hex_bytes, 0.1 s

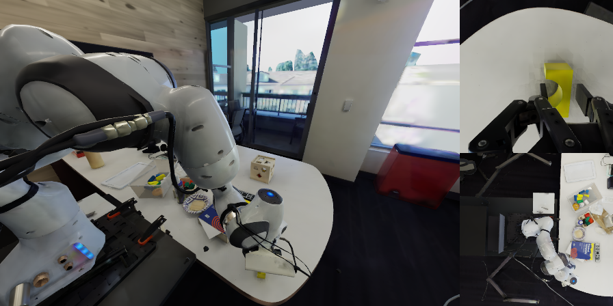R 106 629 322, 0 100 0, -99 0 14, 40. Camera 655, 0 44 90, 100 1 0

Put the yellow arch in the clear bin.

7FC7FE7FF8008008008C3
